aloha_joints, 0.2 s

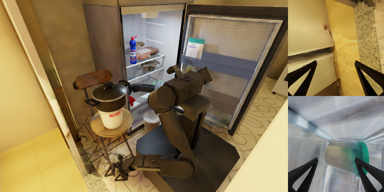R joints -49 -1 43 -45 59 12 0, 688 43 430, 83 48 -28, 25 13 96, 99. L joints -46 -9 35 102 -41 -4 -31, 40 558 298, 32 80 -50, -19 -47 -86, 99. Camera -443 701 1224, 63 -53 -56, -64 -77 0
[-0.804, -0.157, 0.616, 1.785, -0.709, -0.071, -0.541, 0.99, -0.854, -0.017, 0.747, -0.780, 1.033, 0.209, -0.001, 0.99]

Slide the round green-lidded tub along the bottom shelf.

[-0.804, -0.157, 0.616, 1.785, -0.709, -0.071, -0.541, 1.00, -0.864, -0.017, 0.749, -0.779, 1.037, 0.210, -0.001, 1.00]
